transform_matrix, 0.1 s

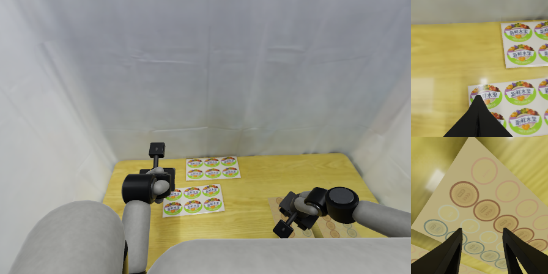R 344 -222 24, 6 -9 -99, 74 68 -2, 41. L 444 210 130, 63 0 -77, 0 -100 0, 0. Base. Camera 63 64 704, 70 1 -71, 0 -100 -1
right matrix: -0.674 0.736 0.059 0.344 0.731 0.676 -0.094 -0.222 -0.109 -0.020 -0.994 0.024; gripper: 0.041
left matrix: 0.773 -0.001 0.635 0.444 0.000 -1.000 -0.001 0.210 0.635 0.001 -0.773 0.130; gripper: 0.000
base: 0.000 0.000 0.000

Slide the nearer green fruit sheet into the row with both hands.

right matrix: -0.584 0.812 -0.020 0.346 0.809 0.579 -0.105 -0.211 -0.074 -0.077 -0.994 0.039; gripper: 0.037
left matrix: 0.798 -0.029 0.602 0.442 -0.014 -0.999 -0.029 0.208 0.603 0.015 -0.798 0.117
base: 0.000 0.000 -0.001
